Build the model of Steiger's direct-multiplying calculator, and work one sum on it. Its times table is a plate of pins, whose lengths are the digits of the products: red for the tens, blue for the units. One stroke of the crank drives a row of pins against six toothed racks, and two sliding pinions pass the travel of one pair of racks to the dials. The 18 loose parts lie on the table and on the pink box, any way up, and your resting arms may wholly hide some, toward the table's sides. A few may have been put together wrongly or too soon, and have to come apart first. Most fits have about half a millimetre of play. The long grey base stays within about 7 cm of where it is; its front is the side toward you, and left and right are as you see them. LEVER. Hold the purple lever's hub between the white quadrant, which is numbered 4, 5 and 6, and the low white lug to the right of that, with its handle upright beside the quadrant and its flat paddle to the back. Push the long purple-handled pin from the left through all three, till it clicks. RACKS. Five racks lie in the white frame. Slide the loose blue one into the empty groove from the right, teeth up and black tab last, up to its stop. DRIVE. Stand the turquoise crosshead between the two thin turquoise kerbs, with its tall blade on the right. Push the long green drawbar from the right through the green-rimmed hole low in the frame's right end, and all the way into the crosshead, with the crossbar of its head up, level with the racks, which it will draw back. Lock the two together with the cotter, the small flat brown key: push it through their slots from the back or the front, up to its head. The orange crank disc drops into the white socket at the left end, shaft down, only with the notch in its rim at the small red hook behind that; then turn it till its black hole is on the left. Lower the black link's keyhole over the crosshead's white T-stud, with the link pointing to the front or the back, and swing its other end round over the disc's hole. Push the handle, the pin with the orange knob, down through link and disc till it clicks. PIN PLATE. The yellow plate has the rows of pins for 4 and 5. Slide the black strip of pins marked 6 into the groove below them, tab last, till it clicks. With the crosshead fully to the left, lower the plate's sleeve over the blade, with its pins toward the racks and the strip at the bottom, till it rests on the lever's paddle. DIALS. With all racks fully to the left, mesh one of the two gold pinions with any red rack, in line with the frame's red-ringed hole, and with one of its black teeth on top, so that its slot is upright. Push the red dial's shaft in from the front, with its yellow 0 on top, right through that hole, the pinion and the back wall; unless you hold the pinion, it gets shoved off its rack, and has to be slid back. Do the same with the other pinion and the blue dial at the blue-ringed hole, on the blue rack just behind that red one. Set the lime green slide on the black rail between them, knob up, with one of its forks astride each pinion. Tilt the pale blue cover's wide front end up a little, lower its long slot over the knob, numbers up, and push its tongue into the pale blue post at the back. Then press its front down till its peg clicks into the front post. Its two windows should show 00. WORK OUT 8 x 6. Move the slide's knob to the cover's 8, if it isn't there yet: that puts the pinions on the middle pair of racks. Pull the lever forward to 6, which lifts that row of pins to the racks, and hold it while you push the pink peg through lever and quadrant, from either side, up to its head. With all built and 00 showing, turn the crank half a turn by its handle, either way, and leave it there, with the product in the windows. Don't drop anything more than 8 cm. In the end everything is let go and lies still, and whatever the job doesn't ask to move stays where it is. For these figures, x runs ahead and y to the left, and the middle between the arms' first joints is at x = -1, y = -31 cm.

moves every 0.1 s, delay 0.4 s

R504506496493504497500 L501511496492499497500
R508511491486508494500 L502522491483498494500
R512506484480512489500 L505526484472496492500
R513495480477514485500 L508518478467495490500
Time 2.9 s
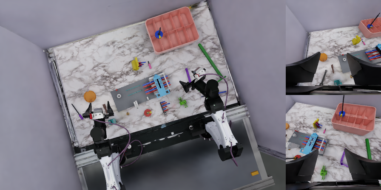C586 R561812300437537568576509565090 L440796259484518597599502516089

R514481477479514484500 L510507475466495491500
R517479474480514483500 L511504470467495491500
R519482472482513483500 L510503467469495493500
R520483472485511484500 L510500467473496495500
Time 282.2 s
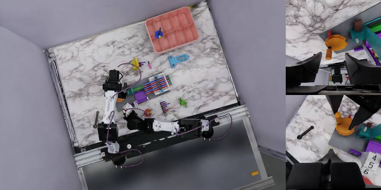C586 R468850246429548551565520573000 L455847272500600501600500496073

R528514503479533479500 L500476493492447483500
R532508505482535479500 L499475496492447483500
R536504507485535480500 L499474498492447483500
R533507512489530483500 L498475499491448483500
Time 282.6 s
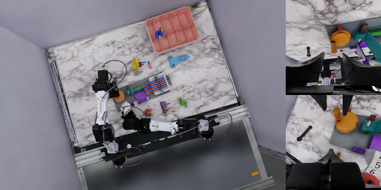C586 R466852245437559550574525563000 L452844269511599496594491532060

R529511518493526485500 L497476499490450483500
R521519523497517489500 L497478497490453484500
R512524527500511492500 L497481496489457484500
R512526522502506494500 L497483496490461485500
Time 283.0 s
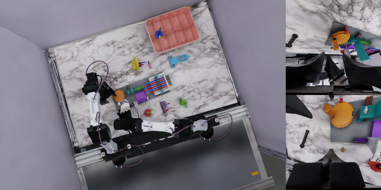C586 R465849244460576551591527532000 L448841268527596497560486579060

R510525517502504495500 L496483497491465486500
R510520510502503496500 L496484498493470487500
R512519507502502495500 L496485499495473489500
R514518504502502493500 L499489499497479491500
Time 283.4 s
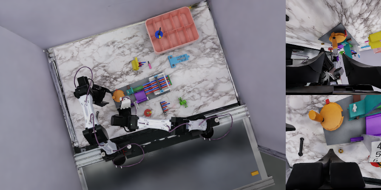C586 R467854249470580552595523520000 L446840268538593500524490597060

R514516504502501493500 L502494499499484493500
R514513504502501494500 L506497500501491495500
R513510504502501494500 L509498499502495496500
R513509504502502494500 L507495500504498497500
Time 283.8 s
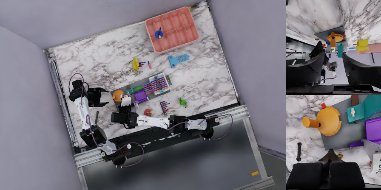C586 R466857252471579553596524517000 L443839268546589504493500600060

R513508504502502494500 L505492500504498498500
R513508504502501494500 L503489501505498498500
R512508503501501495500 L503489501505498498500
R510506502501501496500 L503489500505499498500
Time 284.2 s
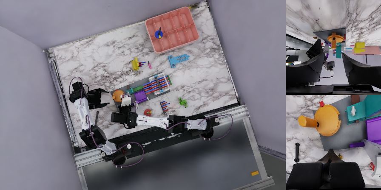C586 R467858252471580553596523517000 L444842267549587504486504599060

R506503501 L503488500504499498500
R502499501 L503489500504499499500
L502493500
L501498500
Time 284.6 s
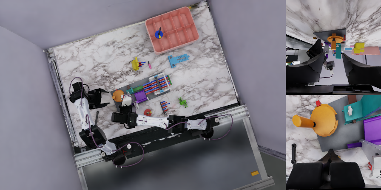C586 R469860253474580554597520517000 L444842267549587504486503599060

hold
L500503500
L500503500
L500503500
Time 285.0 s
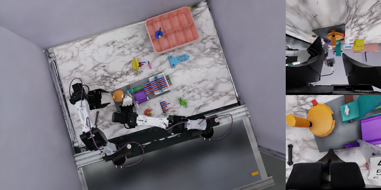C586 R470861253476580555597517517000 L445838267549587509485499599060

L499502500
L499502500
L499502500
L500502500
L500502500
L502506503500500500491
L504510506501500500491
L507517507501500500486
L511523507501500499492
L515527506501500499495
L517527506
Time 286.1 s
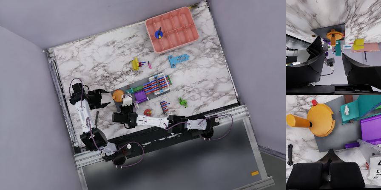C586 R470861253476580555597518517000 L445839268549587510484498599051

L515523505501500499500
L513519505
L510514504500500499500
L509512501
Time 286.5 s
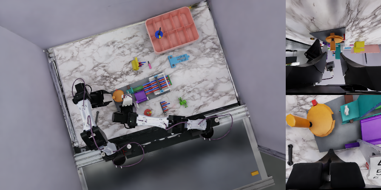C586 R470861253476580555597518517000 L448846268550586509484499599044

L506508501
L505506500
L504503501
L503503501
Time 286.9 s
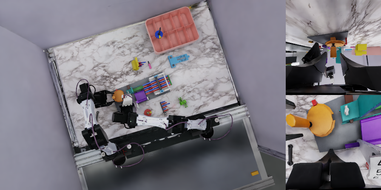C586 R470861253476580555597518517000 L451850268550586509484499599044

L504503500
L504502500
L504502500
L502502500
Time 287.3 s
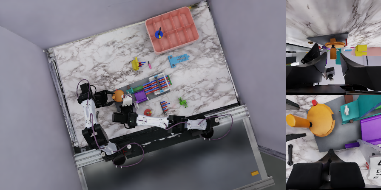C586 R470861253476580555597518517000 L452851268550586509484499599044

hold
hold
hold
hold
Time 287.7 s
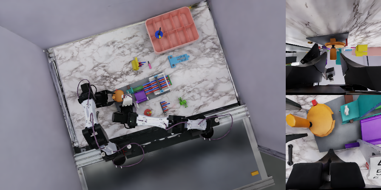C586 R470861253476580555597518517000 L453851268550586509484499599044

hold
L500500500500501500460
L500499500500501500460
L500499500500501500469
L500499500500501500480
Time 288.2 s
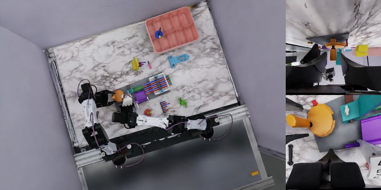C586 R470861253476580555597518517000 L453852268551586509484499599044

L500499500500501500480
L500499500500500500480
hold
hold
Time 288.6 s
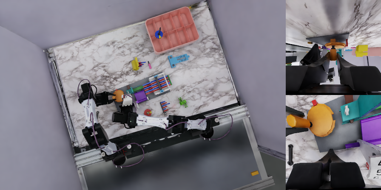C586 R470861253476580555597518517000 L453852268551586509484499599020

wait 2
R499502500
R499505500
R500507499
R502510499499500499500
R504511499
R504511499499500497500
R503509498
R503508498
R503508498
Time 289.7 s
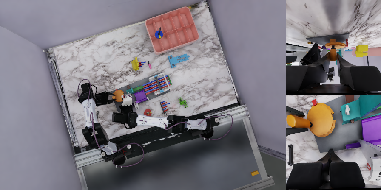C586 R470861253475580555597518517000 L453852268551586509484499599020

R503508499
R503508499
R503508499
R502507498
R502507498
R502507498
R502507499
R502506499
R502506499
R502506499
R502506499
R502506499
R502506499
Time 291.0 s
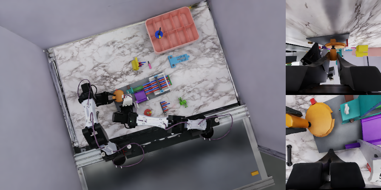C586 R470862253476580555597518517000 L453852268551586508484500599020

R502506499
R502505499
R502505499
R502505499
R501505499
R502505499
R502505499 L500497500
R502505499 L500495499499500500490
R502505499 L500493499
R502505499 L500491498498500501490
R502505499 L500491499
R502505499 L500489500499500501490
